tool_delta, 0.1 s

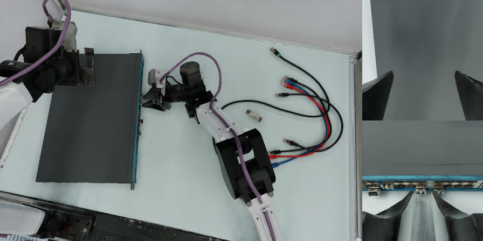R -127 726 299, -98 18 0, 0 2 100, 26. L -318 615 339, -9 78 62, 99 12 0, 88. Camera 752, -1 95 30, 100 1 0

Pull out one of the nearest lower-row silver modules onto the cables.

R501493500501500502499 L500500500
